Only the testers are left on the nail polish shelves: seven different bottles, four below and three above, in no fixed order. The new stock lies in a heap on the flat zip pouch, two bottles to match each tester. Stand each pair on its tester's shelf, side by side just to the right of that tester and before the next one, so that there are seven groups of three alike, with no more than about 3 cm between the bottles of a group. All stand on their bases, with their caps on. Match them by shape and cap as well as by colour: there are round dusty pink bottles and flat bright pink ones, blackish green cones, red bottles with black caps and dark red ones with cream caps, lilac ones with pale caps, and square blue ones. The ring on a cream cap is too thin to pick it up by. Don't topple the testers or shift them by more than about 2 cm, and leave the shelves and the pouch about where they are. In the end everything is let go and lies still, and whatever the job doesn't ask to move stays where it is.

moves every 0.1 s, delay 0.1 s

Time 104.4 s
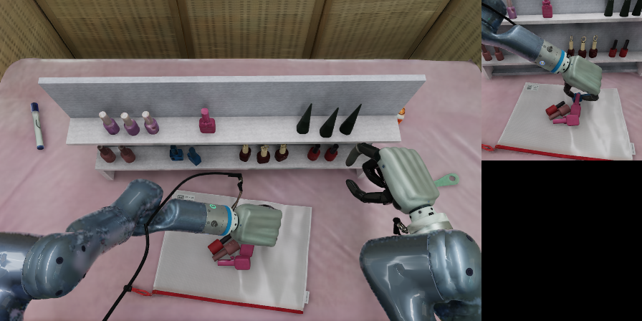C568 R549648306412545517502468595024e548590262 L505702291486599502597514482025e445598262

L499503500
L499502499
L499501500499501500479
L500501499499501500479
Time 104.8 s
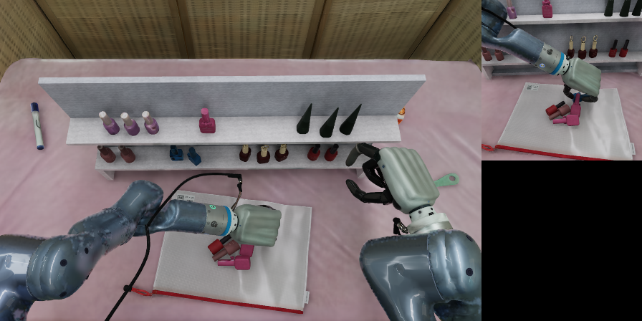C568 R549648306412545516502468595024e548590262 L505703291486599501597514482018e445600262

L500500500501500500495
L500500499500500500495
L499500500499500500494
hold
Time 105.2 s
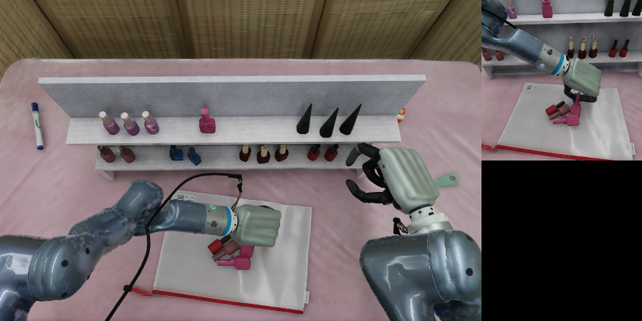C568 R549648306412545516502468595024e548590262 L505703291486599501597514482011e445600262

hold
hold
L500496505
L500491511
L501481520502500500494
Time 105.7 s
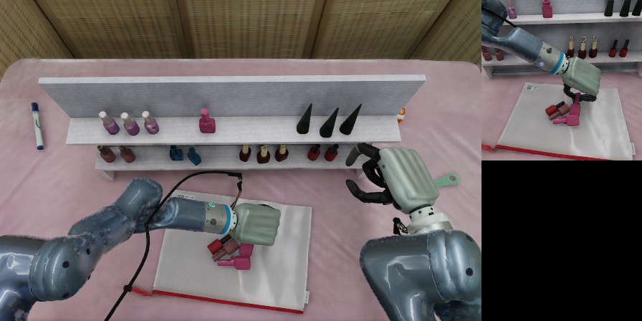C568 R549648306412545516502468595024e548590262 L505702293486599500597513482011e445598262

L502474524504500500494
L502463525509498499494
L501455521513496499494
L502450514516493498494
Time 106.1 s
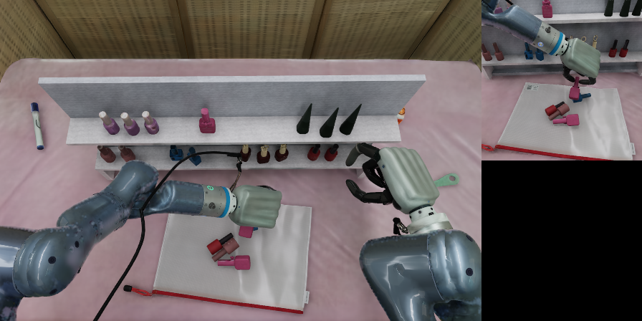C568 R549648306412545516502468595024e548590262 L505689302486598513598515485011e442589263

L502449510518492498494
L500452505516492498494
L499458505514492498494
L499475500507494498494
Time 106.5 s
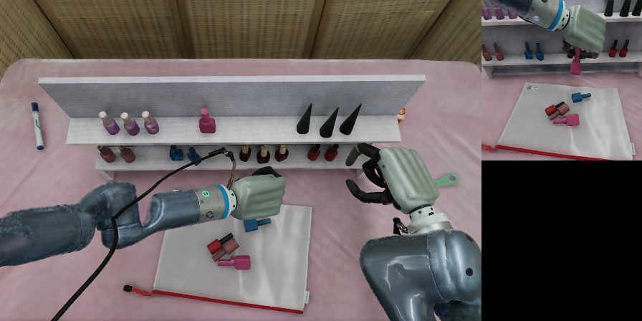C568 R549648306412545516502468595024e548590262 L505671307486591538598517496011e431576262

L499479500505495498494
L499474505511496499494
L500481504507497498494
L500495500
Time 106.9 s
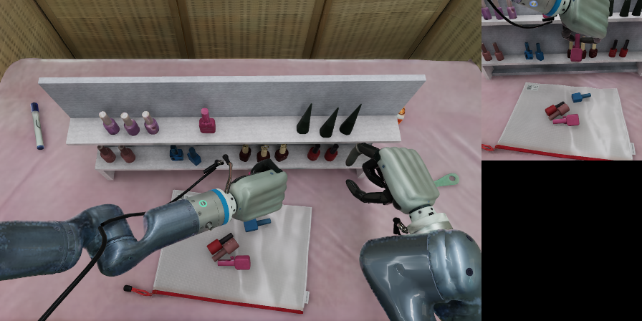C568 R549648306412545516502468595024e548590262 L504661308485586548599515505011e430570261

hold
hold
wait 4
L499488508510497499494
L498478514521494499494
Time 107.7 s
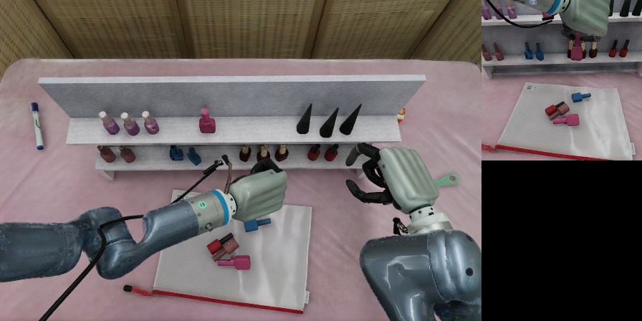C568 R549648306412545516502468595024e548590262 L504660309485584551599514506011e432570261

L498469515524493498494
L496465515524493499494
L494457520525493499494
L495455519525494499494
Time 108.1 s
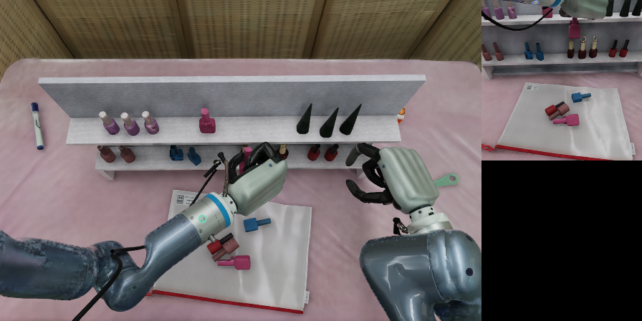C568 R549648306412545516502468595024e548590262 L502644318479558579598508521011e440572261

L497458521526494499494
L500465521526495500494
L501495515518496500494
L502521509510498500494
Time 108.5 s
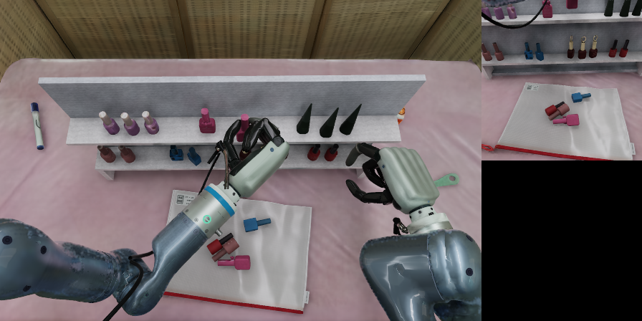C568 R549648306412545516502468595024e548590262 L501631325473531591596500528011e445577262

L492522508503499501494
L482507511
L481501512
L484504509
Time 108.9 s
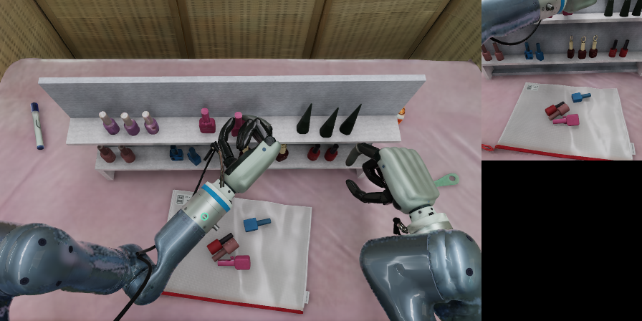C568 R549648306412545516502468595024e548590262 L497637329472526592595498530011e445586263

L490505505e489506501
L494506504e492507501
L499504502
hold
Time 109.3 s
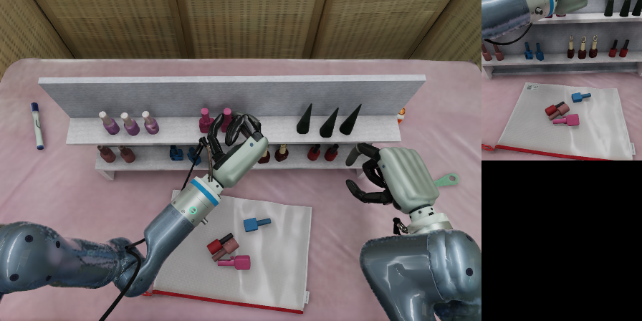C568 R549648306412545516502468595024e548590262 L493639332471525592595499530011e441588263

L501501499
hold
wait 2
R493508495499500498517 L500501499500500500525
R487516491498499496517 L500500499500500500525
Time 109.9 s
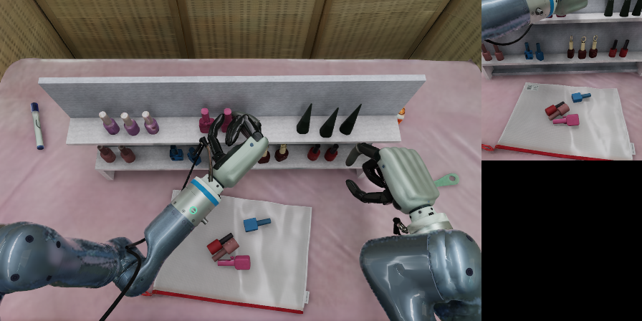C568 R549649306413546517501468595028e548591262 L493639332471526592595499530012e441588263

R479526481497498496511 L500500500500500500514
R477532475496498495505 L500499500500500500505
R471540469494497494500 L502493494
R469544468494496492500e485522495 L504488487
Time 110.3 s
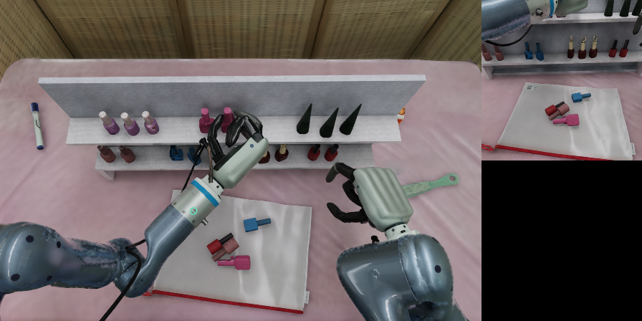C568 R540662297418556511495474596038e541598260 L493638331471526592595499530022e441587263

R463546471493496491500e480517494 L504483480496501495500
R461545476493497491500 L501482476492501492500
R455544488492496490500 L487490481487500487508
R452543499490495488500 L475501486482500483507
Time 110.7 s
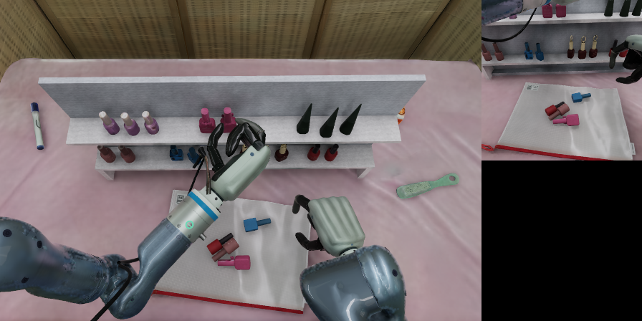C568 R525681288428569500486485598038e531601257 L493633322477539589595491529024e436580263

R454533512491495489500 L463508491481499483506
R458526518492496490500e476473493 L461511493481499483505
R468519516495498492500e486482496 L458515494481498484500
R473515509496499496500 L457515494481497485500
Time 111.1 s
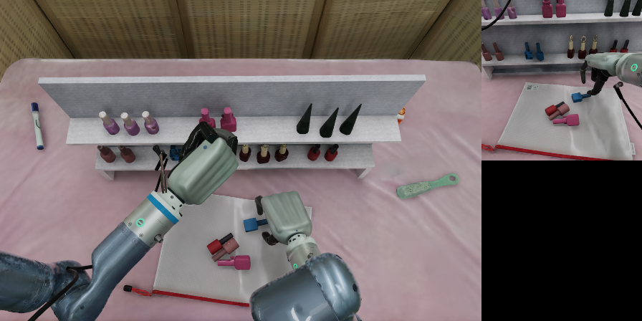C568 R511692293439578489479497598038e519595254 L481636319489565575591476534025e423576261

R487509502498499498500 L457514493481496485500
R494503500 L458513493481496485500
R500500500 L459512492481496484500
L459511492481495485500
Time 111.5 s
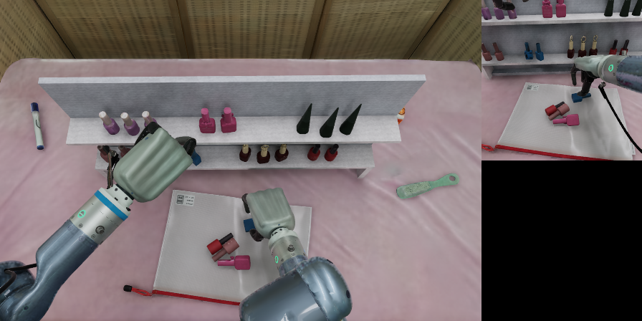C568 R506696294441580487478500598038e517594253 L465641316506585553582466546026e409571255

L460510491481495486500
L461510490481495486500
L462510490482494487500
L462509490482493487500
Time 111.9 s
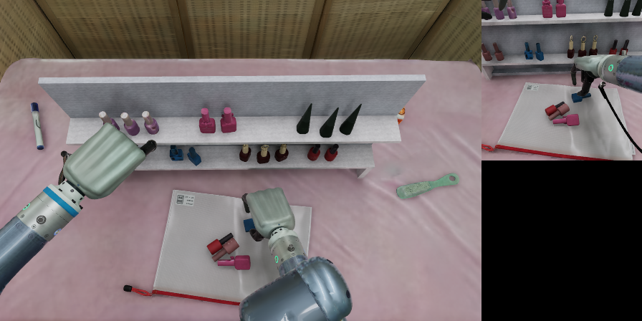C568 R506695294441580487478500598038e517594253 L449645311527593525567463564026e399566247

L468507492484494490500
L471507494488495493500
L484504496494498497500
L492503499
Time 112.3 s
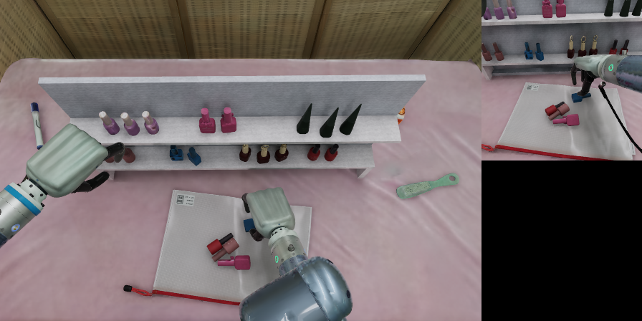C568 R506695294441580487478500598038e517594253 L439648308538592510558468574026e396563243

hold
hold
hold
R500509500
R500518500
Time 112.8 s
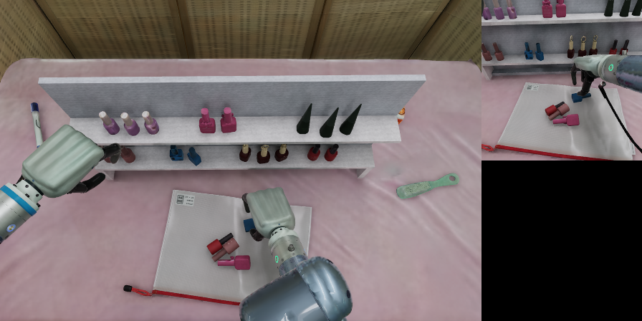C568 R506696294441580487478500598038e517594253 L439648308537592510559468574026e396563243

R500521499499501500500
R500519499
R499515500
R500514499e511512503
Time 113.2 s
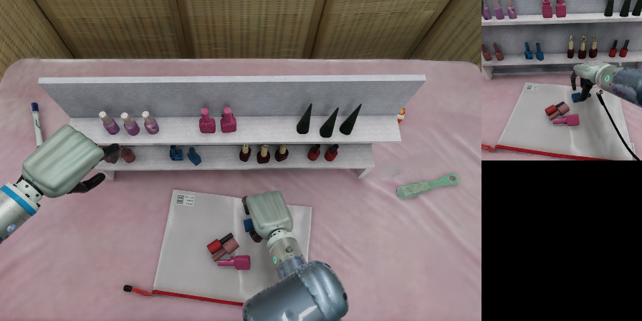C568 R506703294441580487478500598038e518600253 L439648308537592510559468574026e396563243

R500509500e513508505
R499506500
R498503501500501501490
R499503499500500500490
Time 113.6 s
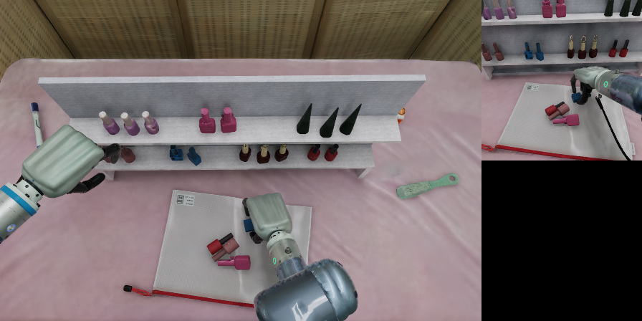C568 R506706295441580487479500598038e521603254 L439648308537592510559468574026e396563243

R499502498
Re508501503
R499501500500500501468e509501504
R499500500500501502468
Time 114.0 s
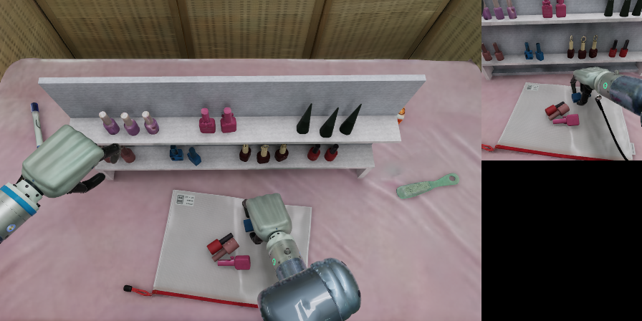C568 R506707294441580487479500598027e522604254 L439648308537592510559468574026e396563243

R499500500500500500479
R500501500500500499479
R500501500500500500479
hold
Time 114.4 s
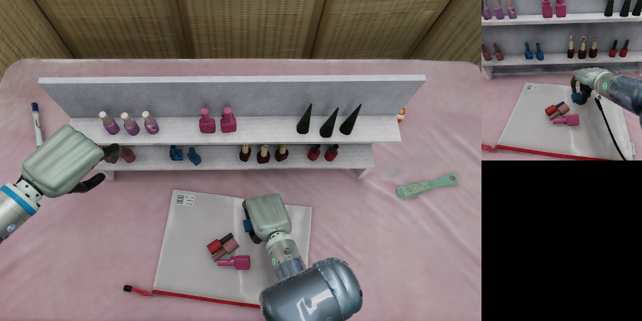C568 R506707294441580487479500598027e523604255 L439648308537592510559468574026e396563243

hold
hold
hold
R500491500 L507502498495497494500
R500482500 L514503496490495488500
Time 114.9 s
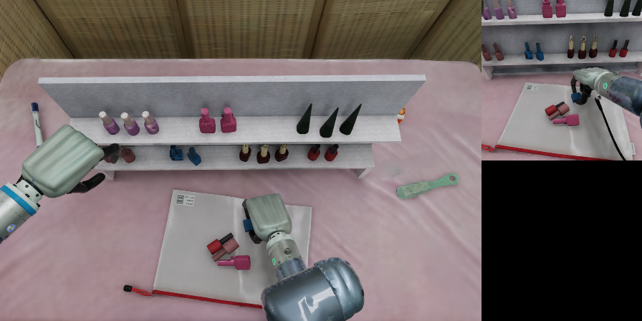C568 R506706294441580487479500598027e523603255 L439648308539592509558468575026e396563243

R500473501497506503490 L522504493485494483500
R501469501493513506490 L526505492483493481500
R504470503490518509490 L527506492483493480500
R504473503488521511490e520458507 L527506491482493480500
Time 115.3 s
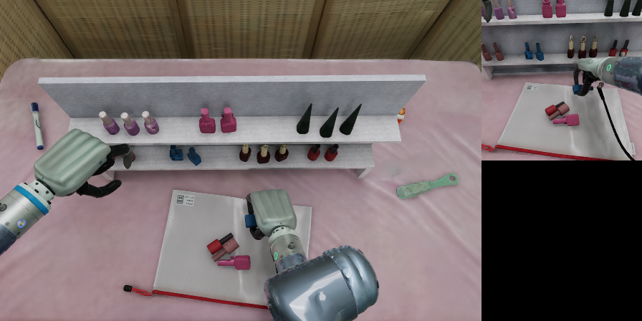C568 R507694295433574491494507600027e525589257 L448650305563577494540475588026e397565244

R506475504488522511490e524460505 L526506491482493480500
R505474504488522513490 L526506491482493480500
R507474504489521513490 L526507491482493480500
R508474504490521513490 L525508491482492480500
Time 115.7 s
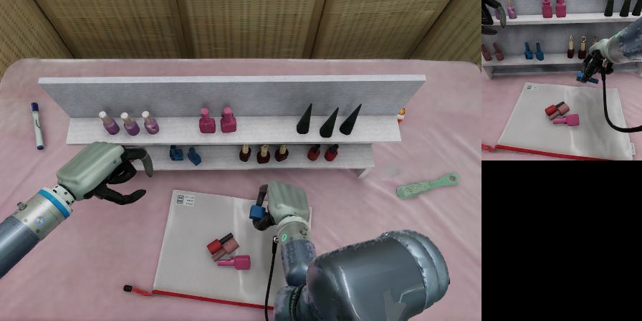C568 R509685297422562501520523595027e533575258 L457652302581556485526488596026e398568247

R508473503490522513490 L526508491482492480500
R508472502490522513490 L526508491482492479500
R508470501491521514490 L526507492483493479500
R509469499492521514490 L525508492482493480500
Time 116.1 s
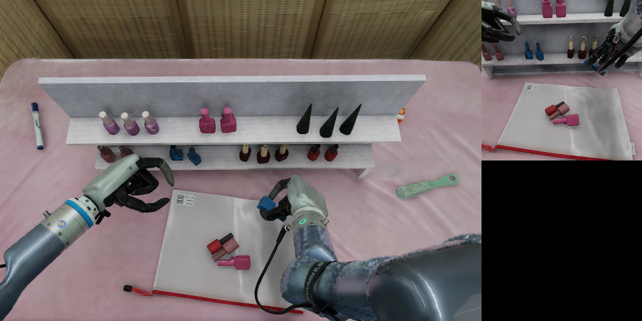C568 R514673298414547522544544578027e541559254 L469655298597520485513511599026e398576249

R511467497493521513490 L525508493482492480500
R511465496494520513490 L525508492482492480500
R511469498496515510490 L525508492482492479500
R509474499498511508490 L525508493483492479500
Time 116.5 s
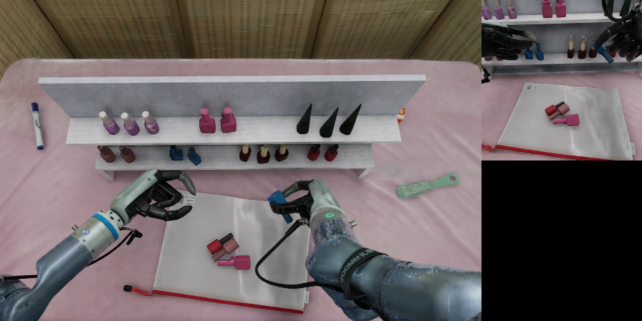C568 R518660297416534542554559560026e548548247 L479658295599488495509533594026e399587251

R505486500499506504490e511491491 L525509493483492480500
R503496500 L526508493482492480500
L526508493482492480500
L526508494482492479500
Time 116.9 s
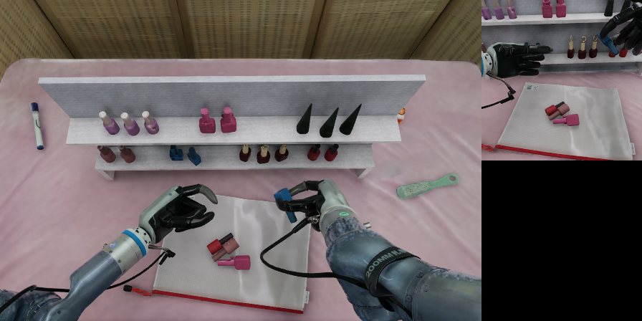C568 R519657297417532546555561557026e551545244 L489661292591461513511554584026e401600251

L526507494482491479500
L526507494482491480500
L527506495482491480500
L528506496482491480500
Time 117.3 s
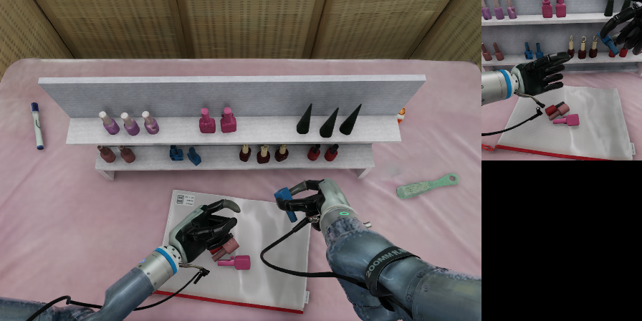C568 R520656297417532546555561557026e551545244 L498664290576445534518568571026e405612249

L532503496483492479500
L534501497483492480500
L530496500489495486500
L525491503495498492500
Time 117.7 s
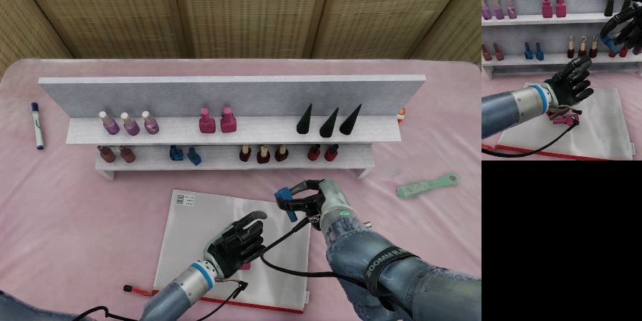C568 R520656297417532546555561557026e551545244 L511665289555438555531577556026e412624246

L514493504499499497500
L505497501
hold
hold
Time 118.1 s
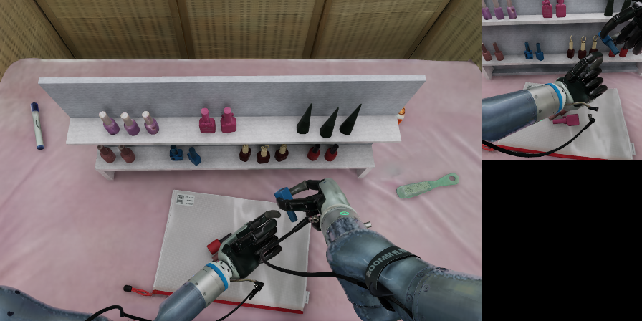C568 R520656297417532546555561557026e551545244 L516664289552437557534577554026e417626247

hold
L507495502
L515491504499500499500
L518489503
L515490502
L511493502
